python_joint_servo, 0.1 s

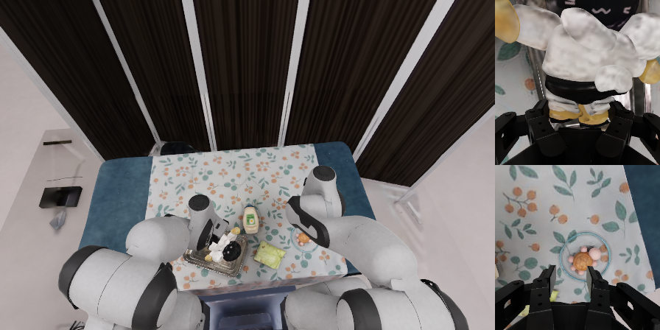R joints 10 -27 -14 -164 -10 137 -19, 343 -268 174, 0 0 -100, -36 -93 0, 38. L joints -8 -12 -15 -170 -7 157 59, 299 140 79, -1 1 -100, -87 49 2, 66. Camera -91 -13 1201, 56 -2 -83, -4 -100 -1
right.servo_j([0.168, -0.473, -0.244, -2.854, -0.172, 2.387, -0.338])
right.gripper.move(0.038)
left.servo_j([-0.136, -0.215, -0.264, -2.967, -0.126, 2.742, 1.031])
left.gripper.move(0.066)

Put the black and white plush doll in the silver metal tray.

left.servo_j([-0.129, -0.067, -0.262, -2.969, -0.094, 2.903, 1.072])
left.gripper.move(0.026)
